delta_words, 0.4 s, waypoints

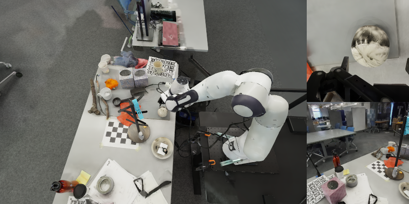R 94 1135 541, -22 97 -5, 92 19 -33, 87. Camera 1244, 0 89 46, 100 0 0

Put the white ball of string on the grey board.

R right 1 up 2 near 1 tipaway 0
